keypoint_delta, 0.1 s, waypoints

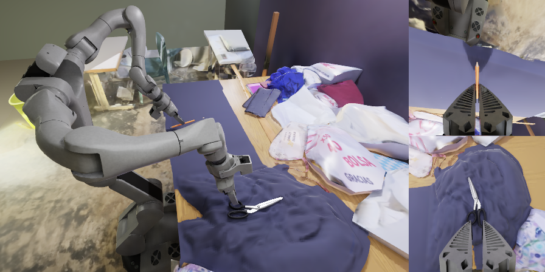R 112 774 507, 29 96 3, 9 0 -100, 30. L -131 880 1095, 46 86 22, -44 0 90, 7. Camera 938, 0 67 74, 100 0 0

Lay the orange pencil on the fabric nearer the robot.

R499500500499500505501500496 L504510441522500456502500460
